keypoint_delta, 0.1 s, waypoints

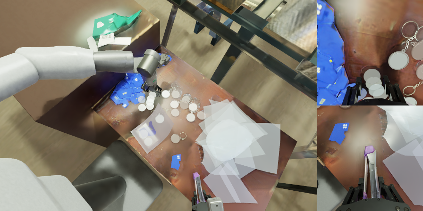R 160 751 -103, -8 71 70, 99 0 11, 29. L -30 744 333, 3 100 5, 88 -1 -47, 43. Camera 773, 0 94 34, 100 0 0

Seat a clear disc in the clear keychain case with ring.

R501500500508500502490500500 L500510500504500498496500502
